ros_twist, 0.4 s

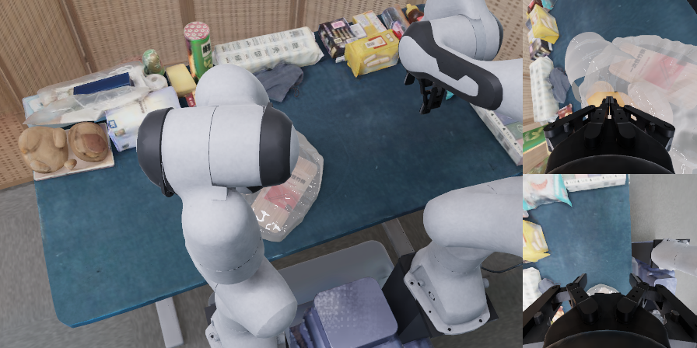R 330 -252 304, -2 0 -100, -100 2 2, 85. L 413 119 121, 28 -38 -88, -89 24 -39, 1. Camera -339 299 1254, 50 -13 -86, -26 -97 0

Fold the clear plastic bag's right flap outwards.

right_twist: {linear: {x: 0.000, y: 0.000, z: 0.000}, angular: {x: 0.00, y: 0.00, z: 0.00}}
right_gripper: {position: 0.085}
left_twist: {linear: {x: 0.010, y: -0.001, z: 0.020}, angular: {x: 0.02, y: -0.01, z: 0.02}}
left_gripper: {position: 0.000}
